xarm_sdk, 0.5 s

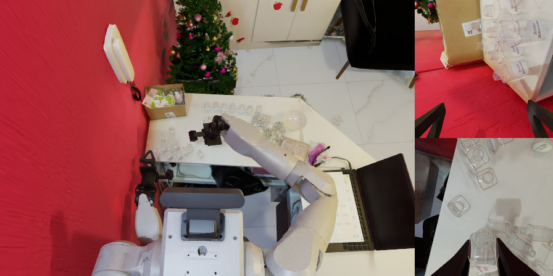R 540 18 106, 2 32 -95, 97 24 10, 27. L 444 260 100, 92 4 -39, -39 -1 -92, 90. Camera 20 -21 1372, 39 3 -92, 4 -100 -1
right.set_servo_cartesian([540.1, 18.2, 106.4, 173.8, -17.6, 105.9])
right.set_gripper_position(259)
left.set_servo_cartesian([443.6, 260.5, 100.0, -113.0, 0.3, -87.7])
left.set_gripper_position(846)

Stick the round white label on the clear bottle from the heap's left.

right.set_servo_cartesian([569.8, 75.3, 99.8, 174.4, -44.0, 99.7])
right.set_gripper_position(233)
left.set_gripper_position(845)
